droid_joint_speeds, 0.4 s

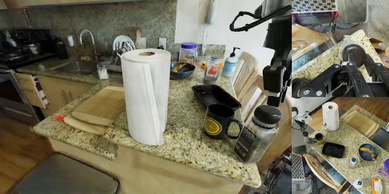R joints 29 -30 0 -134 5 94 29, 291 191 207, -21 0 -98, 3 100 0, 22. Camera 248 589 388, 69 -50 -52, -60 -80 -3

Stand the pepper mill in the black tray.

[0.00, -0.10, 0.03, -0.12, -0.04, 0.13, 0.03, 0.15]
